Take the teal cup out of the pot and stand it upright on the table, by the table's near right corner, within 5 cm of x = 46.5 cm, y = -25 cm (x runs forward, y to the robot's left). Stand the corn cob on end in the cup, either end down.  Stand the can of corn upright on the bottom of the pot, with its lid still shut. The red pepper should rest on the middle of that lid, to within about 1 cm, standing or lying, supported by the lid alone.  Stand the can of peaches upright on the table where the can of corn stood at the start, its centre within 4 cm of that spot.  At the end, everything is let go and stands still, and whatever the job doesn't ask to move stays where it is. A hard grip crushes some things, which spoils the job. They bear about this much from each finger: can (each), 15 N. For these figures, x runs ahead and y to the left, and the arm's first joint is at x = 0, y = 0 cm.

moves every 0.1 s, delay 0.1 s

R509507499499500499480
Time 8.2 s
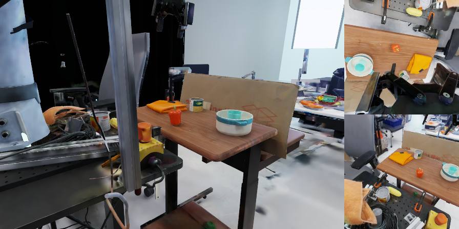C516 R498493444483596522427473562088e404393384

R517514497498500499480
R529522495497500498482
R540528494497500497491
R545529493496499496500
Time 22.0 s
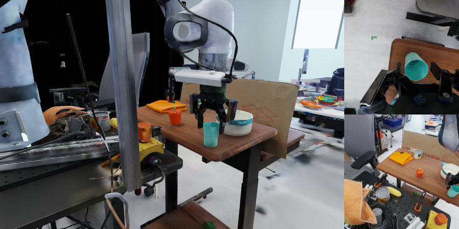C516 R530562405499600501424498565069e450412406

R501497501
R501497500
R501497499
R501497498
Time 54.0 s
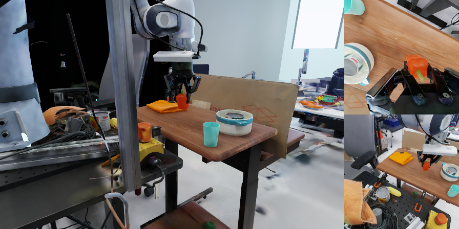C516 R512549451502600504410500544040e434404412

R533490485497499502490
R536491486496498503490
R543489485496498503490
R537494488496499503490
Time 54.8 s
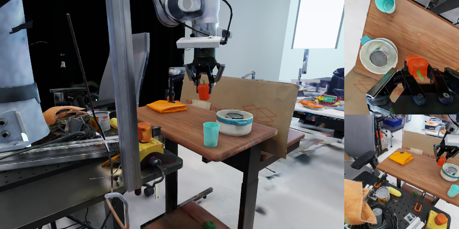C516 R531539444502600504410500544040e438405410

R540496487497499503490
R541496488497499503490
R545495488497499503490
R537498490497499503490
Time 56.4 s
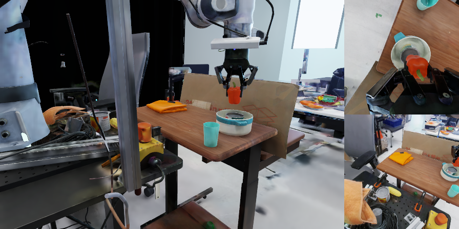C516 R554542435501600501410501544040e452416412

R506513503
R507510503
R507509503
R507508503
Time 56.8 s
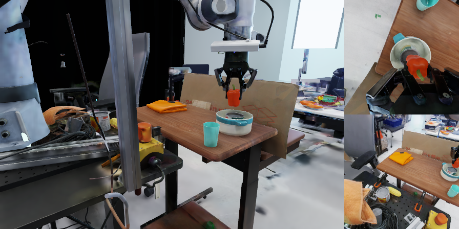C516 R554543435500600501410500544040e453417413

R507508503
R506507502
R504506502
R501503501
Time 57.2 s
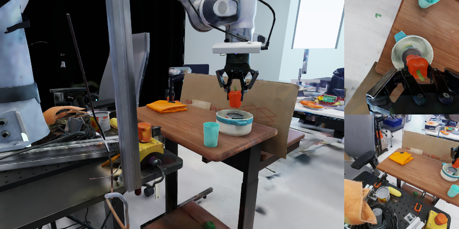C516 R556545436501600501410500543040e454419413

hold
R498498500
R498497499
R498497499
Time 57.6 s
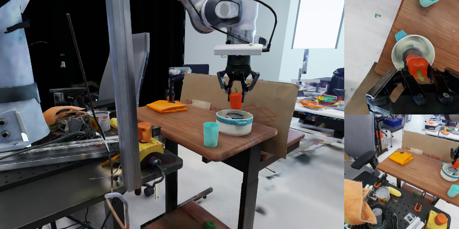C516 R556546436500600500410499543040e455420414

R498498499
R497498499
R498498500
R498498500
R498498500
R500503500
R501506501
R502509501
R504512501
R504512500
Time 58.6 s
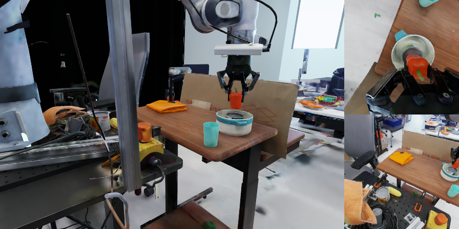C516 R556546436499600501410499543040e455420414

R504513500
R503514500
R503515500
R504513500
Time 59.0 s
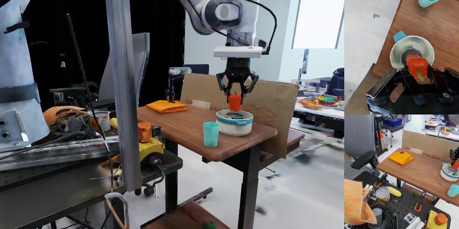C516 R555548436498600501410498543040e456421414

R505511500
R506508500
R506507500
R506506500
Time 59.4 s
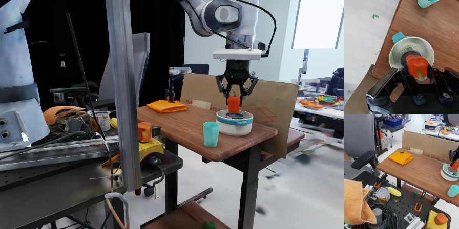C516 R555549436498600500410498543040e456421414

R505505500
R503503500
R502501501
hold
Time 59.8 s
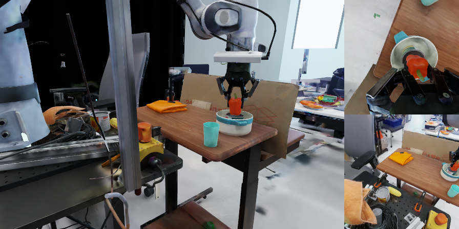C516 R556551436499600500410499543040e457422414

hold
hold
R500499500500500500536
R500499500500500500536
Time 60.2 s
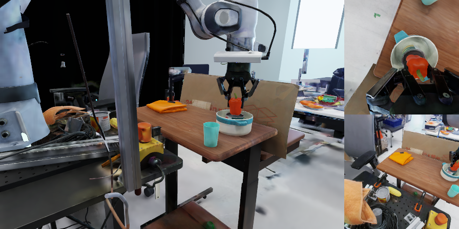C516 R556551436500600501410499543040e457422414

R500499500500500500536
R500499500500500500529
R500499500500500500521
R500500500500500500512
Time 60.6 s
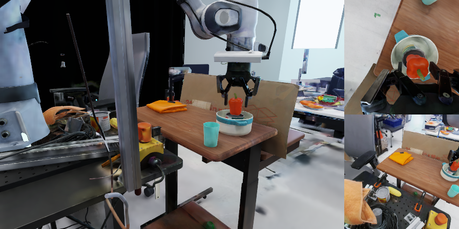C516 R556551436500600501410499543069e457422414

R499500500
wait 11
R499487499
R499474499
R498453499500502501511
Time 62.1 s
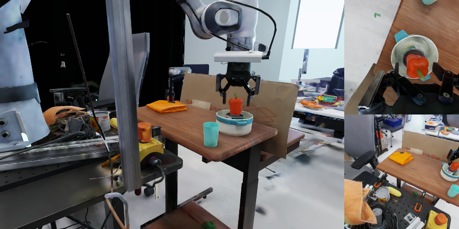C516 R557550436500600501410500543077e456422414

R495436499499504502511
R480438497497508504509
R466448495496512505500
R454461494494514505500
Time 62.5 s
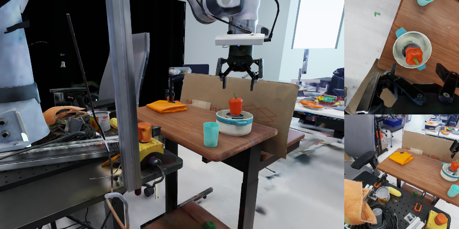C516 R556536437500600503411498546088e452416412

R444479492493514505500
R439491491493513505500
R437497490494513505500
R448498489494510504500
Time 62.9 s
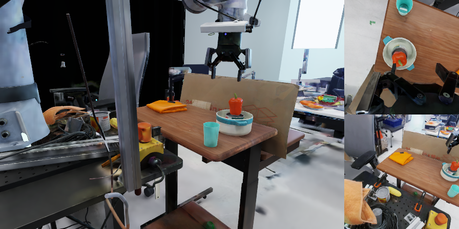C516 R544531438495600501417496556087e444410411

R450497489495510503500
R450497489495511502500
R446497490495512501500
R455497490495509500500
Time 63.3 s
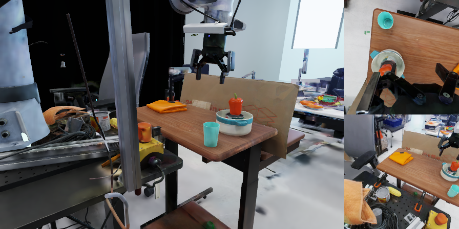C516 R531532438490600499423493563087e438405409

R454497491495509500500
R453497491495510500500
R449498491495511500500
R457497492496509500500
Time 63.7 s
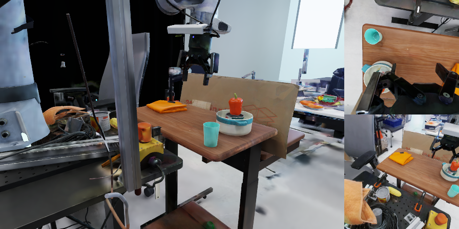C516 R518533437487599497429493570087e432401406

R456497492496509500500
R455497492496510500500
R451499492495511500500
R459498493496509499500
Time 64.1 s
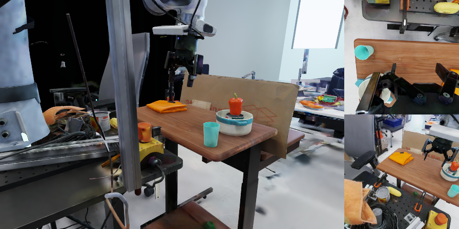C516 R506534437484599496435492575087e426398403

R457498493496509499500
R455498494496510499500
R450499494496511500500
R458498495496509499500
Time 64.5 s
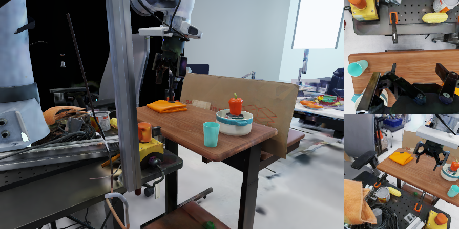C516 R493536436481598495442493581087e421396399

R457498495496509499500
R456498494496510499500
R452499494496511499500
R460498494497509499500
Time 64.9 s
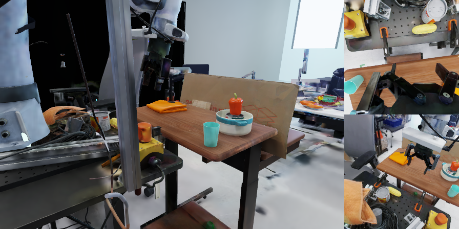C516 R481537436478597494449494586087e416394395

R458498495497509499500
R457498495497509499500
R452499496497511499500
R459499497497509499500
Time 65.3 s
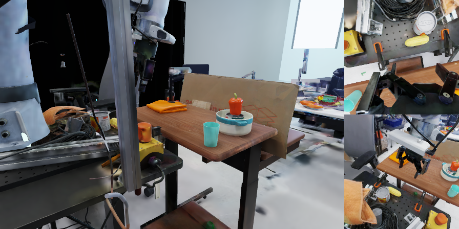C516 R469538435476597494456495590087e410393391

R458500498497510499500
R456501498498511500500
R451503499498512500500
R459502499499510500500
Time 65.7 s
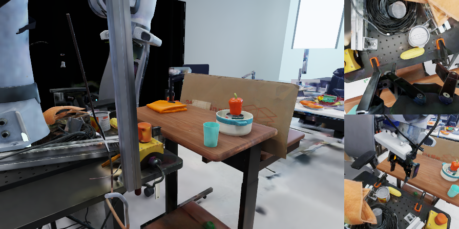C516 R457539435474596493463497593087e405393388

R464508499498510500500
R470513499498511500500
R473517499498511500500
R477517499498509501500
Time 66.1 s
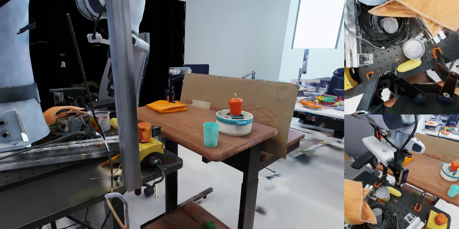C516 R447542434472596494471498596087e402392385

R480516499498508501500
R486512500498506500500
R491512500498505500500
R493511501498504500500
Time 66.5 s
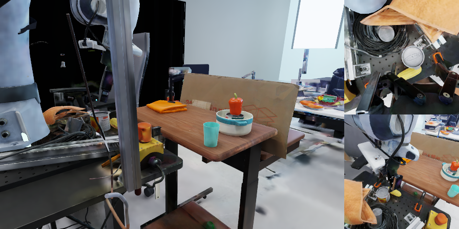C516 R442546434471595495476497597087e403392386

R494511501498504500500
R494512501498504500500
R494512500498503500500
R494512500498503500500
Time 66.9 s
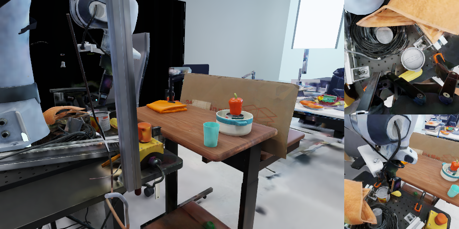C516 R440549434470595496478498597087e405393388

R495509500498502500500
R496507500
R497504501
R498503501
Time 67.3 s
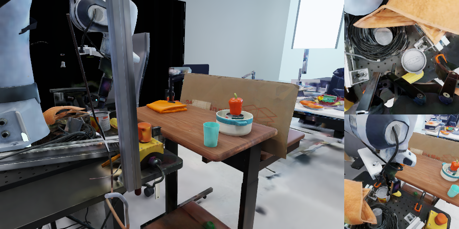C516 R440551433470595495479498598087e407393391

R498502501
R498502502
R498502501
hold
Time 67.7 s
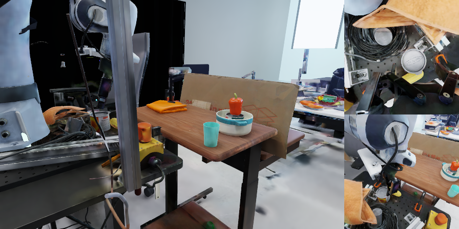C516 R439551434470595495479499598087e407393391

hold
hold
hold
hold
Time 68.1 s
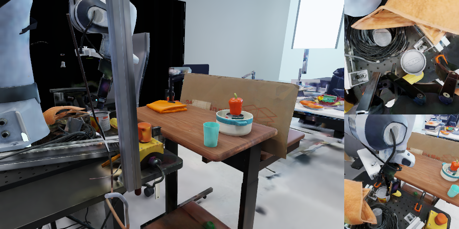C516 R439551434470595494480499598087e407393392

hold
R499508499
R496516497
R495516497
R494519496
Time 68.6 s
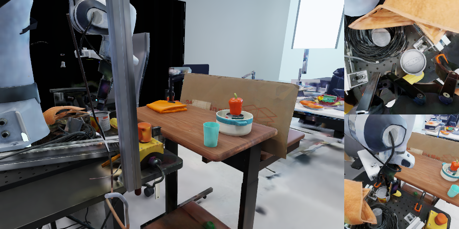C516 R439553434471595495481500598087e408393393

R495519497
R496518497
R496516497
R496513497
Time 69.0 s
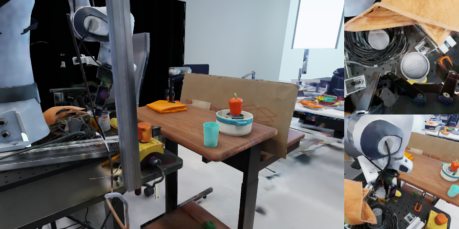C516 R437558433471595495482500598087e412394399

R497512498
R497511499
R497511500
R497510500501497500500
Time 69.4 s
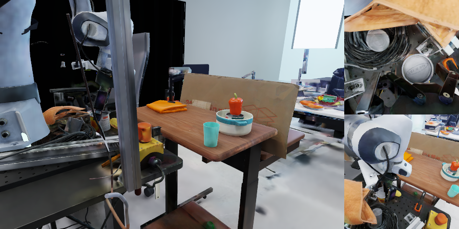C516 R436561432470595495483500598087e414395403

R498507501501497500500
R498504502501497501500
R499502502501497501500
R500501503501497501500
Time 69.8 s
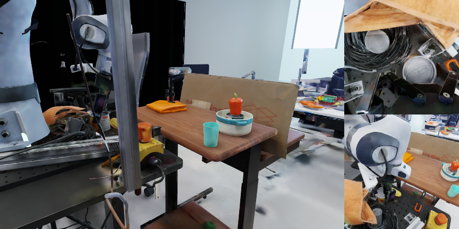C516 R435563432471595494483501599087e416396405

R500500503501497501500
R500500503501497501500
R500500503
hold
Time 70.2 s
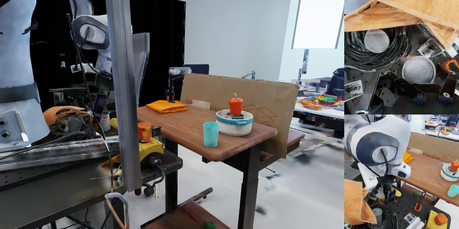C516 R435563432471595494481500598087e416396406

hold
hold
hold
R500499499500500500479
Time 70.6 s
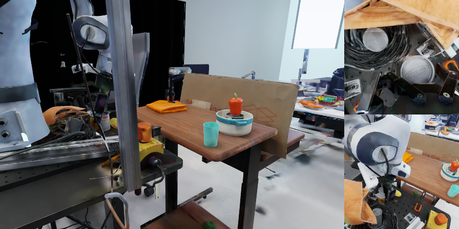C516 R435564433471595494480500598087e416396406

R500499499500500500479
R500499499500500500481
R500499499500500500490
hold
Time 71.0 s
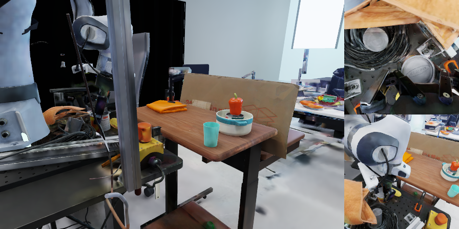C516 R436564433471595494480500598066e416396406

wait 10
R499487499
R499475500
R500459501501497500500
R501447502501495499500
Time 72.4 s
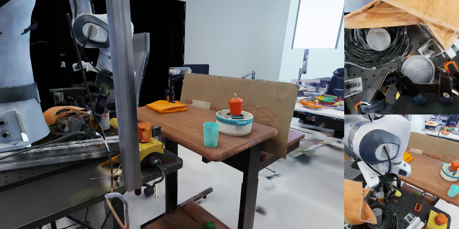C516 R436561432470595492477501597066e414395403

R505447506502488499500
R509451509502483498500
R518464515502479498500
R526475521501476499500
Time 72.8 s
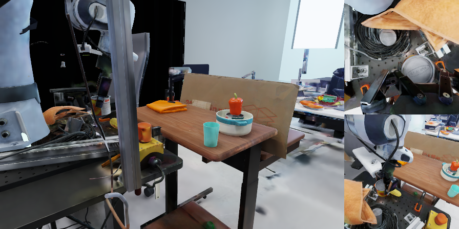C516 R438548433471595489464500593066e405393389

R534488527500475500500
R538497532499474501500
R531504528498480501500
R532508529498480502500
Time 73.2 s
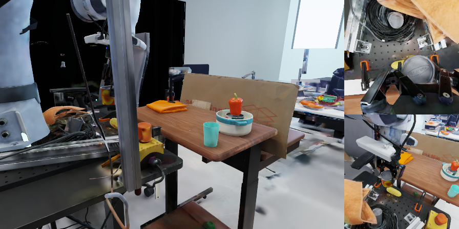C516 R447541439476596485443499582066e404393388

R533510531498478502500
R527509528498481502500
R530509531498480501500
R533509533498478501500
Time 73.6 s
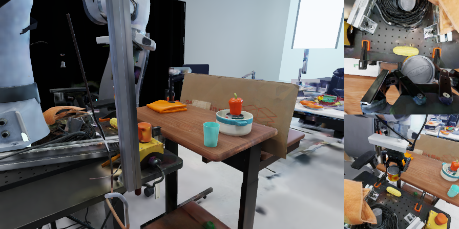C516 R456542444479596481429499570066e411394397

R527509529498482501500
R530509532498480501500
R532510534498478501500
R527509530498481501500
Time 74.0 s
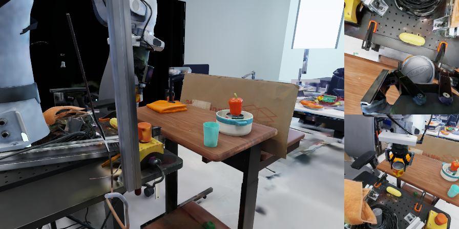C516 R465542450484596477417499556066e416396404

R529510533498480501500
R532510535498478501500
R526510531498482501500
R529510534498480501500
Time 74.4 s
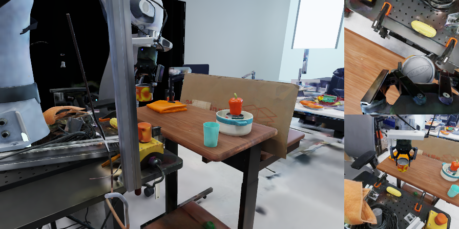C516 R475543456489596474408500539066e420398410

R531511536498478501500
R526510532499481501500
R528511534499480501500
R531511536499478501500
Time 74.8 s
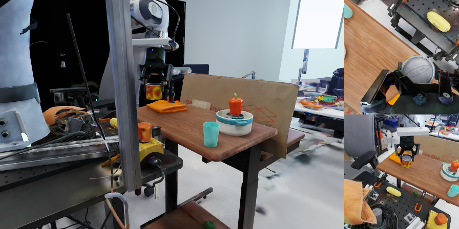C516 R484543463494596472402500521066e424401416

R526511532499482501500
R528511534499481501500
R531512536498479501500
R526511532499481501500
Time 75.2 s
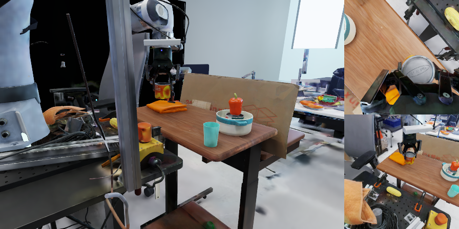C516 R492543469499596471400500503066e428405420

R529512535499480501500
R532513537499478501500
R526512533499481501500
R528513536499480501500
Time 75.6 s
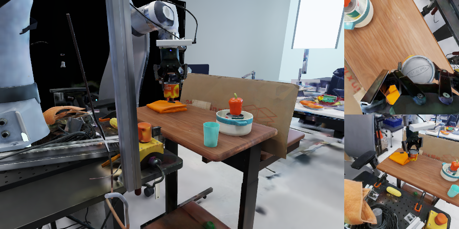C516 R502543475505595470401501484066e432409424

R530514538499478501500
R525513535500482501500
R528514538500480501500
R531514540500478502500
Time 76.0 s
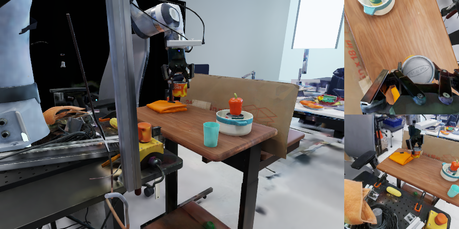C516 R511544481511595471406500466066e435413428

R525514537500481501500
R528516539500480501500
R530517541500478501500
R523516538501481501500
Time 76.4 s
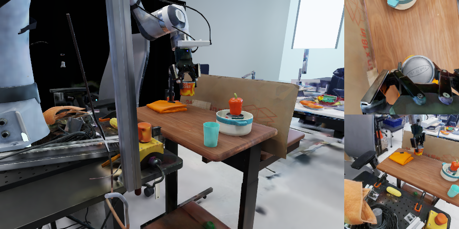C516 R520544487515595472414499450066e439417431

R523522538501479501500
R520527536501478501500
R515527534502481501500
R511531532503482501500
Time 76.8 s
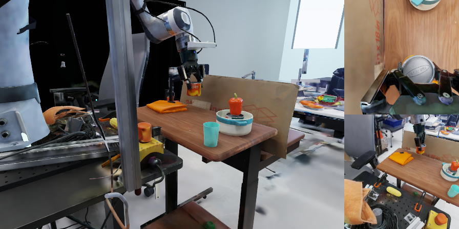C516 R527546491519595474424497435066e443422433

R507532529503483500500
R504532527503484500500
R501530526503486500500
R499526525504489500500
